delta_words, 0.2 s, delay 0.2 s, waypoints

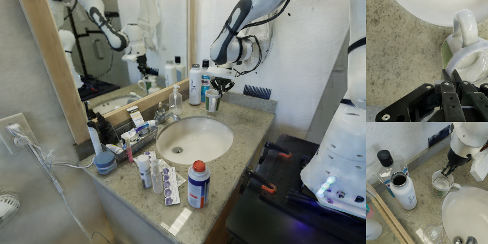R 205 377 933, 0 99 14, -90 -6 44, 7. Camera 499, -1 51 86, 100 1 0

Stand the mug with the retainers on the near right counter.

R right 112 up 9 near 58 tipaway 1 ccw 1 close 7
